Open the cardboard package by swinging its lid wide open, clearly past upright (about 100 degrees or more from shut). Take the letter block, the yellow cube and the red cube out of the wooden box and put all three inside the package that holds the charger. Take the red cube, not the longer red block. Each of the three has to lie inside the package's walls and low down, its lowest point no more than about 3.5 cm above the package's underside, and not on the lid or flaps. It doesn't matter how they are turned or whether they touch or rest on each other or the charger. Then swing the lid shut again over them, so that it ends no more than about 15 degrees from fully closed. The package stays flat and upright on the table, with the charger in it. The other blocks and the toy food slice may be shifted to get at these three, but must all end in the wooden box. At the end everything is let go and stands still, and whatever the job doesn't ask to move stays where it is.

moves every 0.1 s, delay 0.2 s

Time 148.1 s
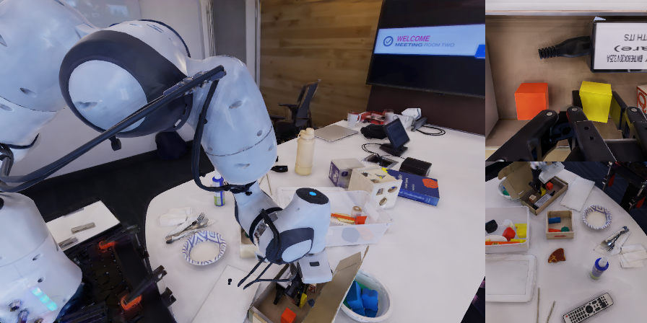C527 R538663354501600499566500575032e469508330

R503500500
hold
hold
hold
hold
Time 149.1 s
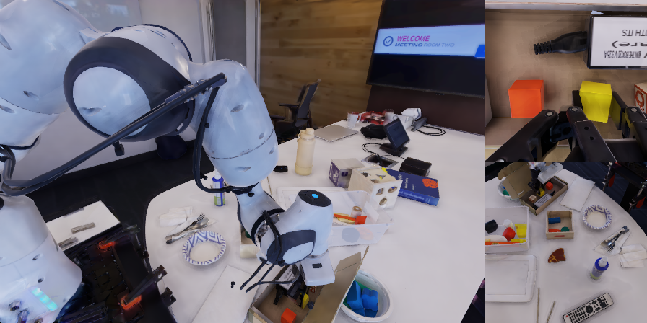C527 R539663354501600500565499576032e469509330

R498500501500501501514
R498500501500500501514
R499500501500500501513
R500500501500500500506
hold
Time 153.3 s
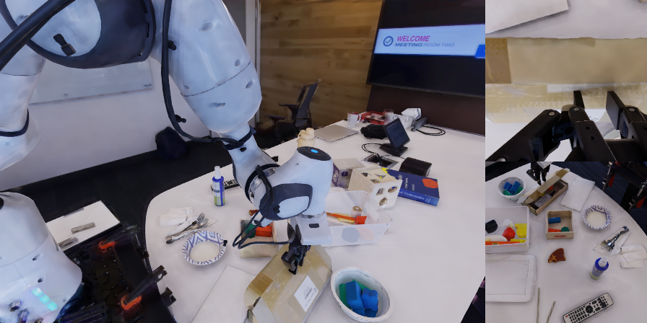C527 R532642362498600502565500576029e460491332

R490526499498501497500
R493524499498501497500
R495522499
R497515498
R500508498
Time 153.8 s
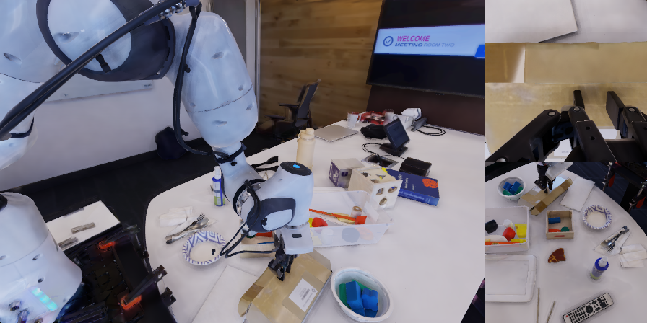C527 R527652364498600501565500576029e463495337

R502503497
R503501496
R502500497
hold
hold
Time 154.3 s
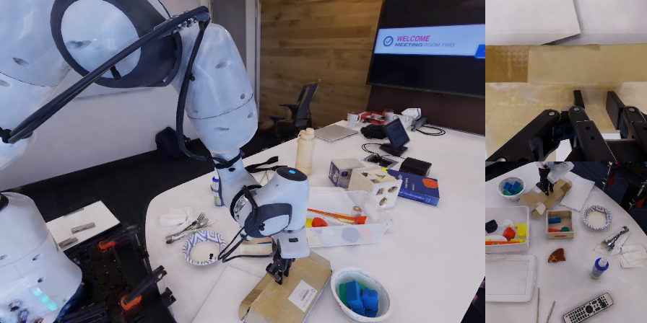C527 R527654363500600500565500576029e464497338

hold
hold
hold
hold
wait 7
R500484500
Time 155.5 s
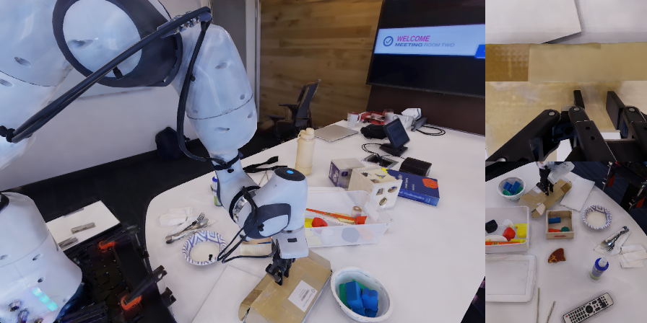C527 R527654363500600500565500576029e463496339

R500469500
R498453517501506501513
R493442534501513501513
R485450560500523502519
R480463579500530503510
R476478592500534504516
R477488594500537504509
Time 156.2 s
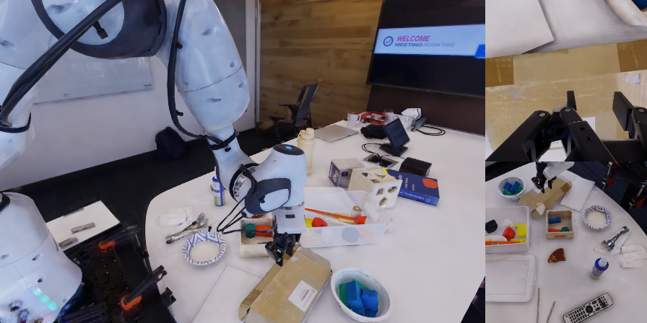C527 R527640377503600501578497563049e457489344

R483494591499538503515
R489497590499538503508
R493503590500538503515
R494509592500538503508
R495515594500539503519e489542558
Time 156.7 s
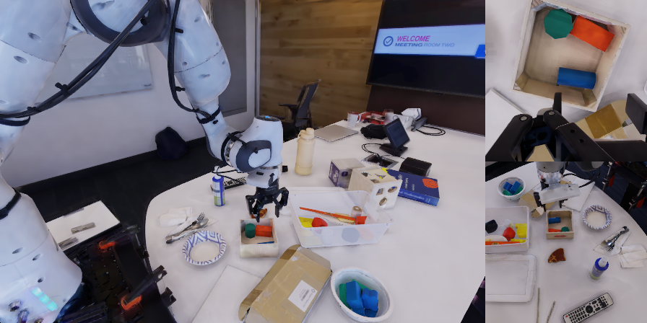C527 R518635412502600500598498522068e450489363

R495518595500539503513e488549559
R496528587500534503510
R497537578500529503500
R501553552500519503500
R505564530500512503500
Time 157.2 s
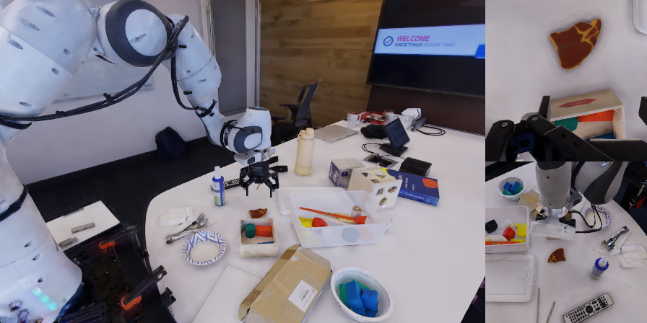C527 R513641446502600500597498475087e445503382

R507563515500506503500e505564520
R508555510501504503500e504557516
R507543512502502502500
R505534515
R504522516
